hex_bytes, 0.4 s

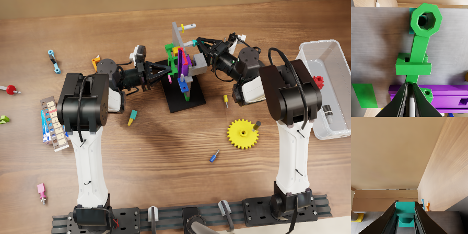R 76 778 569, -73 1 69, 0 100 -1, 18. L -32 790 475, 97 -2 25, -2 -100 1, 8. Camera 891, -1 93 37, 100 1 0

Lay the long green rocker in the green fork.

7957F983F800800800D8E7FC7FF800800800800F36
